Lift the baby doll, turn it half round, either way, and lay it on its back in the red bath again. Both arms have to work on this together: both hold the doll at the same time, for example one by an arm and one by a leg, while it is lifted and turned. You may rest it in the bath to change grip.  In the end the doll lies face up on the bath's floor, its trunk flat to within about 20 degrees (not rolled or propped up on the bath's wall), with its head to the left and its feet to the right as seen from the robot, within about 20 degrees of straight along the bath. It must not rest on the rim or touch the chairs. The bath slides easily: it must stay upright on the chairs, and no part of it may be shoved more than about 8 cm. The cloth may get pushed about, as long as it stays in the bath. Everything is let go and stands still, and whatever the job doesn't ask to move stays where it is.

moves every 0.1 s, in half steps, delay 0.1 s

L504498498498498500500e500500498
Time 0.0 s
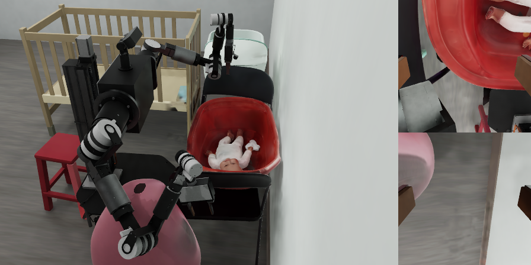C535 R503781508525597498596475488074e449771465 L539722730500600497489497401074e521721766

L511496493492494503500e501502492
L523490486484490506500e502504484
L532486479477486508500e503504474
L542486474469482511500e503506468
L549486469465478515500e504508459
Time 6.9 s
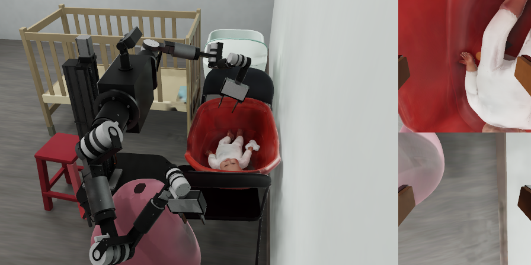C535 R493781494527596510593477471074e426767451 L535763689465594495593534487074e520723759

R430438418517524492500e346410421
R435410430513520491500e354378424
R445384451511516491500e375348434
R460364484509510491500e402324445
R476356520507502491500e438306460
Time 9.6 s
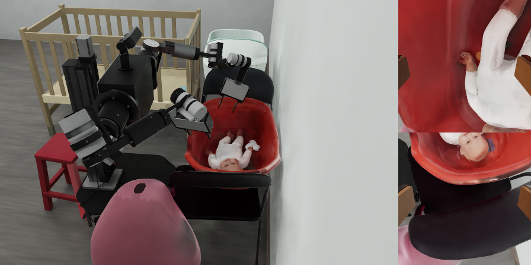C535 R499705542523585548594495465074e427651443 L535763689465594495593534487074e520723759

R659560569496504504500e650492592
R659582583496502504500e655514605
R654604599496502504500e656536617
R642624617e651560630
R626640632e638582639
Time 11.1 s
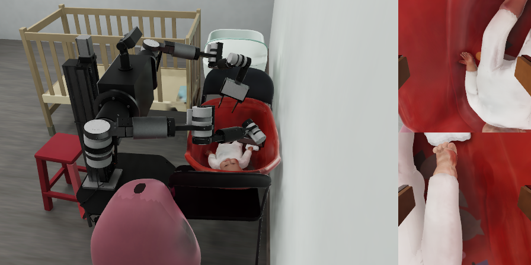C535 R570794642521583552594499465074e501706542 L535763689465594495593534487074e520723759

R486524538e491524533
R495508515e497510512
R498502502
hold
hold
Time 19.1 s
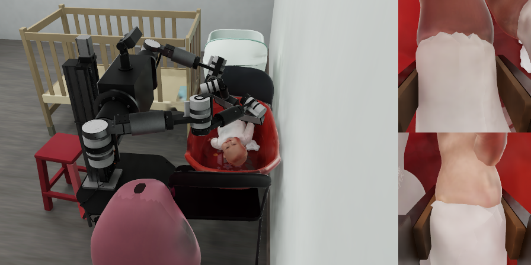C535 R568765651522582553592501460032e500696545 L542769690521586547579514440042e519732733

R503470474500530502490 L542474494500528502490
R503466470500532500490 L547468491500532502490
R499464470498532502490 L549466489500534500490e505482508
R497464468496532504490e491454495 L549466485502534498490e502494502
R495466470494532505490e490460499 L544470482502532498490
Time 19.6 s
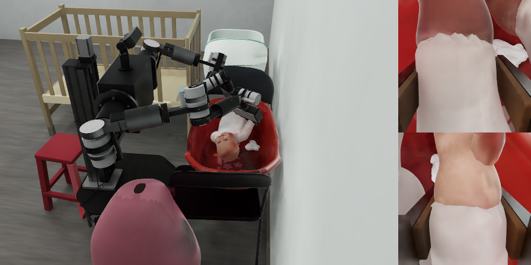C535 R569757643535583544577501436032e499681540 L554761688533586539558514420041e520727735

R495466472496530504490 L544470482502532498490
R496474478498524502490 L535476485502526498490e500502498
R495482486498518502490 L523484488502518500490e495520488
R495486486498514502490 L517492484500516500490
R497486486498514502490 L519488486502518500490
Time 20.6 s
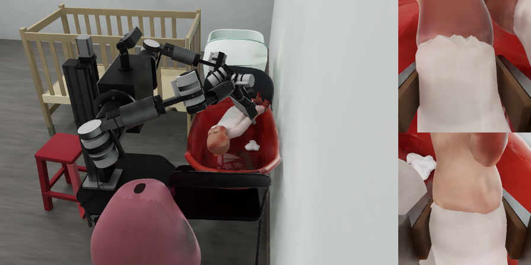C535 R565747633542588523548500412032e495669542 L570751680549584524524513404041e520727734

R497488492500510502490 L511492491500512500490e495516490
R495490492500510502490 L509494489500512500490
R493490489500516504490 L514492481502516500490
R493490489498518504490 L516492480502518500490
R493488487498518502490 L516492482502518500490e498506496
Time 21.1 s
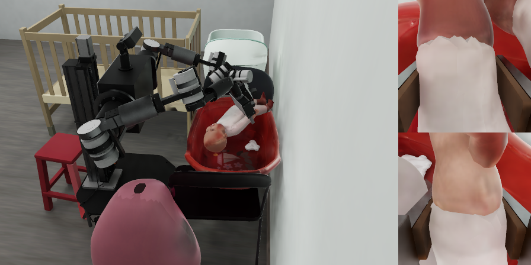C535 R563744630542589517537501407032e493666543 L574748676552583517511513401040e520727734

R493490489500516502490e500500500 L514492483502518500490e497512492
R491494489500516504490e502506500 L514496477500520498490
R491494489500518504490 L516496478500520498490
R493492489500516502490 L512498483502516500490
R491494491500516502490 L512496481502518500490
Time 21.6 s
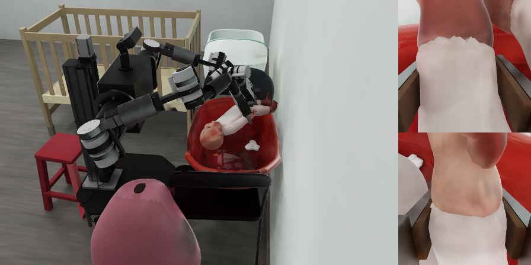C535 R560742627541591510523501403032e493665544 L579746670556582508495513401040e520727734

R489494489498518504490 L512496477502520500490e497510490
R489492489500518504490e501506506 L512496477502518500490e495514486
R491494491500516502490e504508500 L510498477500516500490
R491498493500516504490 L510498479502518498490
R489498491500518504490 L510498477502520498490
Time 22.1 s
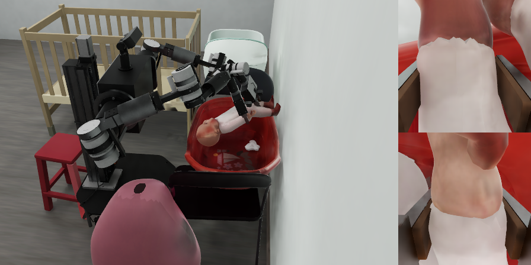C535 R558741624539592504509500400032e492665546 L582745664557582500481513403040e520728732

R487496491500518504490 L508500475502520500490e495512490
R491496493500516502490 L508500479502516500490e495516486
R491498493500514502490 L506502477500518500490
R487498493500516504490e504508502 L505502473500520500490
R487498493500518504490e504512504 L505502473502518498490
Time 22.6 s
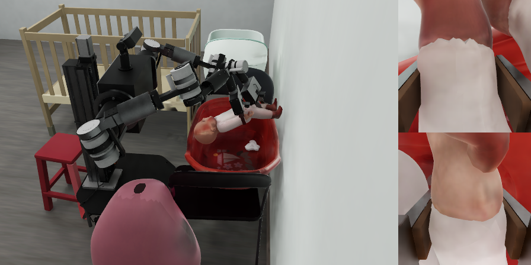C535 R553741622535594498493500400032e491664548 L585745657557581489464513408040e520729731

R489500495502516502490 L506500479502516498490e495514488
R489500495502516502490 L504502478500518500490e495516486
R487500493500518504490 L503504472500518500490
R487498495500518504490 L503502474500518498490
R488498497500514502490 L502500478500516498490
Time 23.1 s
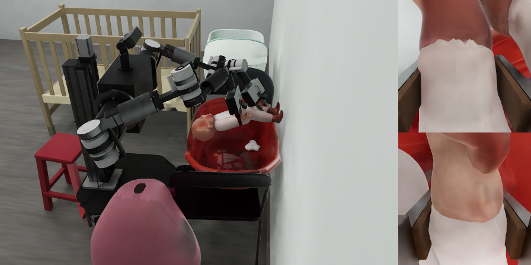C535 R550741620531595493477500403032e492665549 L587745650556580479450513415040e519731730

R488500497502516502490 L500502478502518500490e494514484
R487500495502518504490e506514501 L499502474502520500490e492516481
R485498495500518504490e506516503 L499502472500520498490
R488500499502516502490 L500502478500516498490
R490500499502516502490 L498502478500516500490
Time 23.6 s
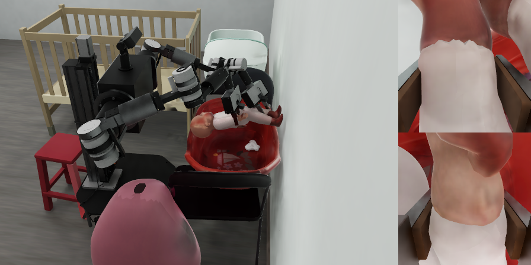C535 R546741619526596490464500407032e492667550 L587744643553579470438513423040e518733728

R486500499502518504490 L497502474500520500490e492514481
R486500499502518504490 L497500474502520498490e490518477
R488500499500514502490 L496502478500516498490
R488502501500514502490 L496506478500516498490
R486504501502518504490e506518503 L494508477500518500490
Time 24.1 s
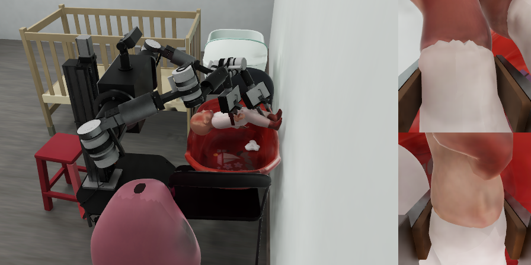C535 R542741619522597488450500414032e492668552 L586745636548578461426513434039e517735724

R486506501502518504490e508520501 L493508475500520500490e490516479
R488508503502514502490 L494506478502518498490e487520473
R488508503502514502490 L490508479500516498490
R486508503502518504490 L492510477500518498490
R486508503502518504490 L491512475500520498490
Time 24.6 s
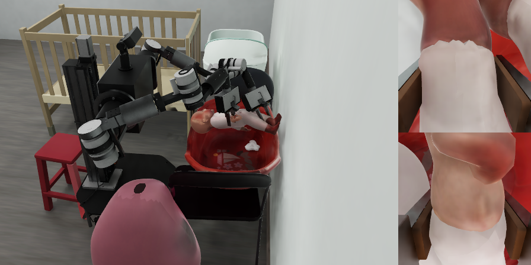C535 R538743620516598487437500422032e492671553 L584746630542577453416513447039e515738721

R488506503502514502490 L492508481500518498490e490512481
R488506505502514502490 L490508483500518500490e490514477
R486508505502518502490 L486510477500520500490
R486508505502518502490e506520501 L488510477500520498490
R490506505502516502490e506522501 L490508483500516498490
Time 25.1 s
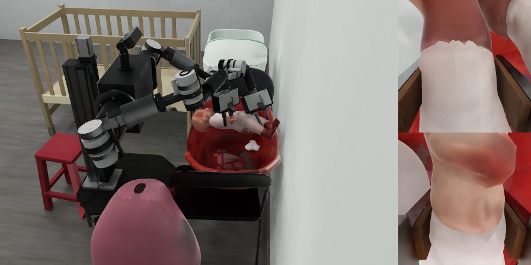C535 R534745622512598487426500433032e493672554 L581748623534577445409512461039e514740718

R491512507504514502490 L488512485502514498490
R491516507502514502490 L488518483500516498490e490514485
R491516507502514502490 L488520483500518498490e488516485
R489518507502514502490 L486520483500518498490
R492512505502510502490 L489514489500512498490
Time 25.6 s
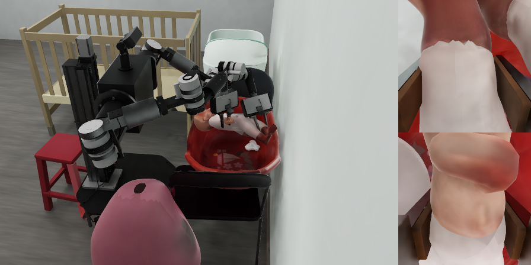C535 R531748624508599489418500443032e494677555 L578752618526576440404513474039e512741716

R493512507502512502490 L489514489500512498490
R491516507502516502490 L486518485500516498490
R491518509502514502490 L485520485500518500490
R491518509502514502490e506526501 L485520485500518500490
R494512505502510500490e506524499 L489512491500512498490
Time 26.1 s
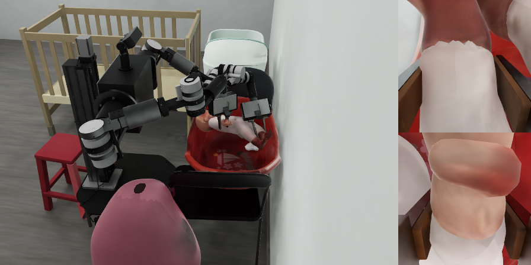C535 R528752626505599490411500454032e494680556 L575756614518575436402513487039e512742715

R493514507502510502490 L489512493500512498490
R493518511502514502490 L485518489500516498490e493508489
R491518511504516502490 L483520488500518498490e493508487
R491518511504516502490 L483518488500518498490
R495512507502510500490 L489514493500512498490
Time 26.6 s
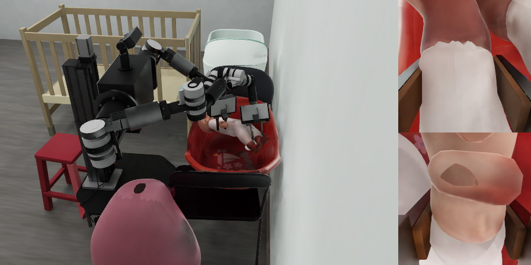C535 R526757629503600493406500465032e495685556 L571761611510574434401513500039e510744713

R497514506500508500490 L489516495500510498490
R495520509500510500490 L485522493500512498490
R493522509502512500490 L485522491500514500490
R495522509502512502490e504528500 L485524493500514500490
R495522509502512502490e504528502 L485522493500514498490
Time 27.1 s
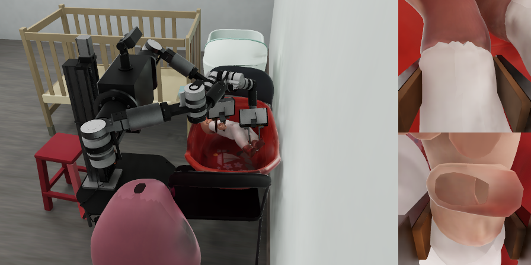C535 R525761631502600494403500474032e496688557 L567766609503574432401513510039e510745713

R495518509502510502490 L489518495500512498490
R497518506502508500490 L490518497500510500490
R495522509502510500490 L485522495498512498490
R495524509502510500490 L485524495498512498490
R497524510502512500490 L488526497500512500490
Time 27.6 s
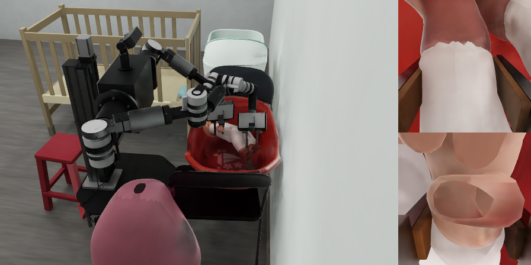C535 R523767634501600497401500483032e496693557 L563771607496573431403513520039e509746712

R495524509502512502490 L488526497500512500490
R495524509502510502490 L486524497500512498490
R496514504500506500490 L492516497500508498490
R497514506500508500490 L492516499500508498490
R497520510502510500490e500530504 L486522499500512498490
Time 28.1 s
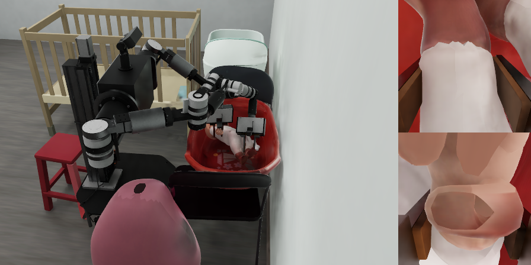C535 R522772636500600499400500492032e496697558 L560776606490572432405513528039e508746711

R497524510502510500490e500534502 L486524497500512498490
R495526511502510502490 L486524497500512498490
R495524511502512500490 L486524497498514500490
R497514506502508500490 L492516499498508500490
R498514504502506500490 L492516501500508498490
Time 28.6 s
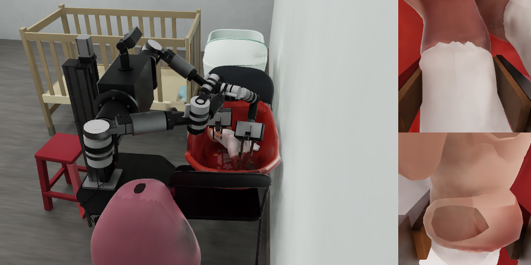C535 R522778639500600501400500501032e496704559 L556782606483572432408513537039e508747710

R497520510502510500490 L486522501500512498490
R497524510502510500490 L486524499500512498490
R497518506500508500490e496528504 L490518499500510498490
R497516506500508502490e497528506 L488516501500510498490
R497520512502510502490 L486520501500510498490
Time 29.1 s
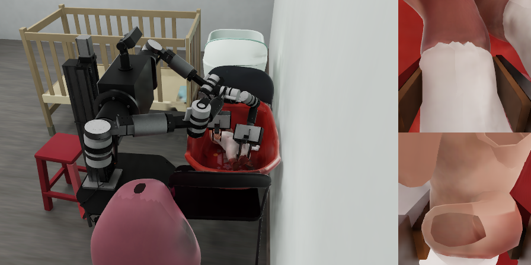C535 R521783641501600502400501507032e496708560 L554787605478571434411513543039e507747709

R499524506502506500490 L494524501498508498490
R498528500 L498526502e503498506
R498528498 L500526502e503500506
R500526500 L502528502
R500528500e494532505 L500528500
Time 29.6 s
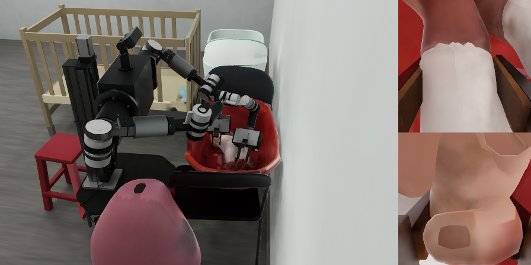C535 R521789643500600504401500511032e495712560 L552793605475571434413513547039e507747709

R498528500e494536505 L500526502
R496516500 L498516502
R498516498 L500516500
R500524498 L500524500
R500526500 L500524500
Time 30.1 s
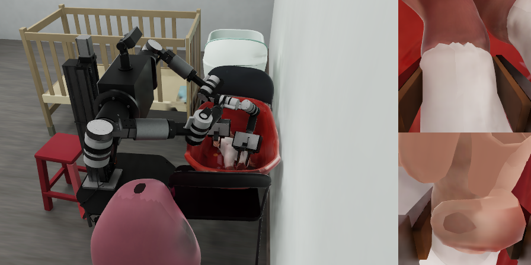C535 R521796643500600504401500512032e494719561 L552800605475571434413513547039e506748708

R500526500e492530505 L500524500
R498524498e492532505 L498522500
R498520500 L498518500
R500518500 L500516500
R500514500 L500512500
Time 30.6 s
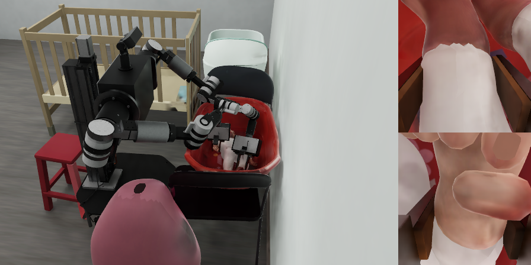C535 R521802643500600504401500512031e493724561 L552805605475571434413513547040e505749707

R500512500 L498510500
R500512498e492524505 L500512500
R500512498e490528503 L500512500e504494504
R498512502 L498510500e505496506
R498512500 L500510502
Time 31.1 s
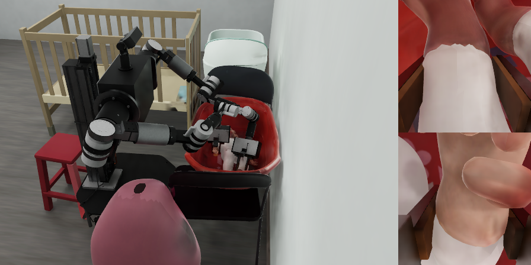C535 R521805643500600504401500512031e491729561 L552808605475571434413513548039e505748707

R500510500 L500510502
R500508500 L500508500
R500508500e492520505 L500506500
R500508500e490522505 L500506500
R498506500 L500506500
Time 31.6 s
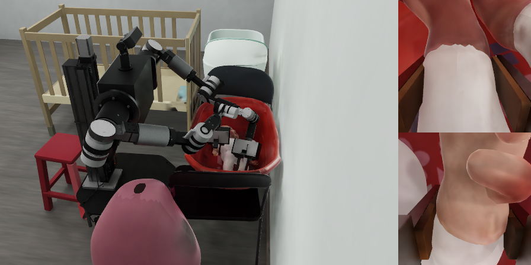C535 R521808643500600503401500512031e490731562 L552811606475571434413513548039e505748707

R500506500 L500506500
R500506500 L500504500
R500504500 L498504500
R500504500e492518505 L498504500
R500506500e490520505 L500504500
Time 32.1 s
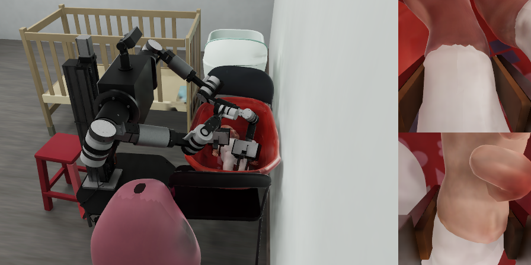C535 R521809643500600504401500512030e490733562 L552812606475571434413513548039e505748706

R498506500 L500506500
R498504500 L500504500
R500504500 L500504500
R500506500 L500504500
R500506500e491516507 L500504500
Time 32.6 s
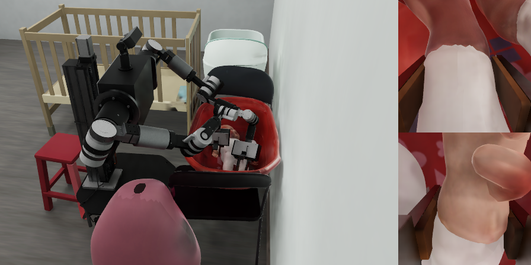C535 R521810643500600504401500512030e489736563 L552813606475571434413513548039e505748706

R500504500e491518507 L500504500
hold
hold
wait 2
R500500500500498500528 L500500500500500500530
R500500500500500500528 L500500500500500500530
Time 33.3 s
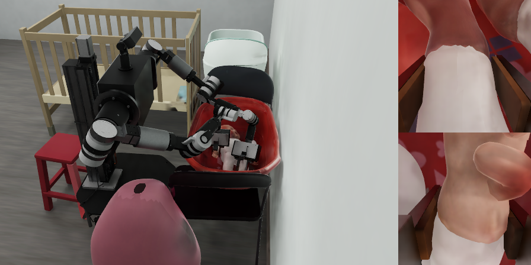C535 R521811643500600504401500512030e488738563 L552814606475571434413513548039e505748705

R500500500500502500518 L500500500500500500520
hold
hold
hold
R500484500 L498486500
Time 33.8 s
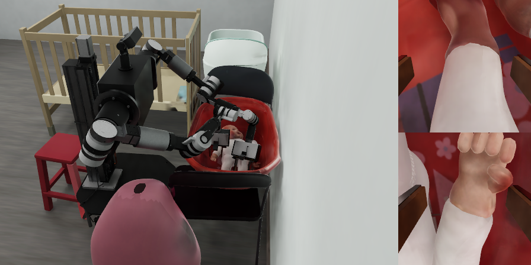C535 R521811643500600504401500512057e488738563 L552814606475571434413514548068e505748705

R500470500 L500470500
R497446494 L502446504
R495426488 L503424508
R492410483 L506412516
R488400479 L506402522
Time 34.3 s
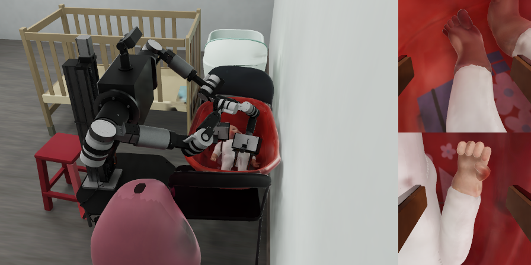C535 R520797641500600503401499512057e490733561 L552800607475571434413513548068e507748710

R490400477e513476487 L506400522
R489400475e511476491 L508398521
R488408481 L508408519
R490418483 L506416516
R492436485 L505436512
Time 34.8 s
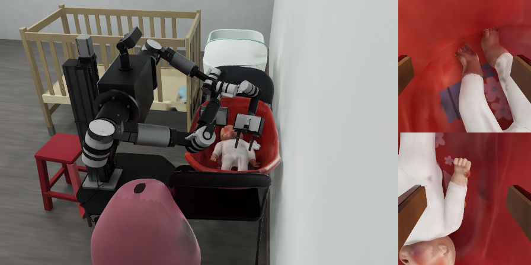C535 R516771634500600503401499512057e494725557 L553773613475571435413513548068e512742717

R495452488 L505452510
R497476494e499498506 L503474506
R500496500e497508508 L502494502
hold
hold
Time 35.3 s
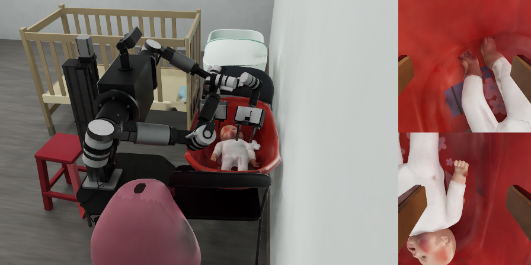C535 R515762632500600504401500512057e495722556 L554765614475571434413514548068e514738718

hold
hold
hold
hold
hold
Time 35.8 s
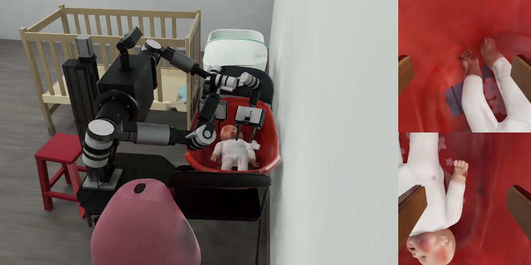C535 R515762632500600504401500512057e495722557 L554765614475571434413514548068e514738718

hold
hold
hold
hold
hold
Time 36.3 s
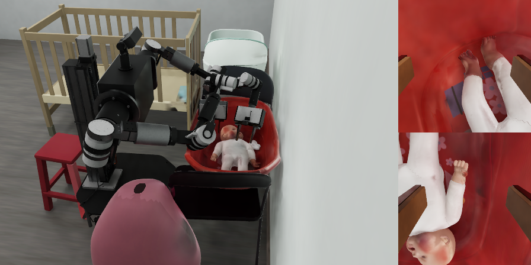C535 R515762632500600504401500512057e495722557 L554765614475571434413514548068e514738718

hold
hold
hold
hold
hold
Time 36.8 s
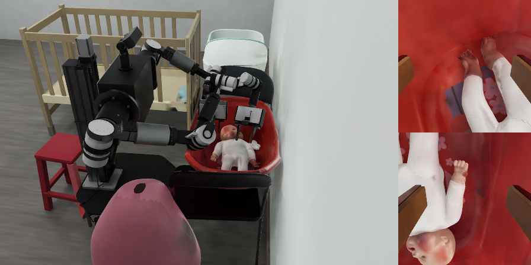C535 R515762632500600504401500512057e495722557 L554765614475571434413514548068e514738718

done
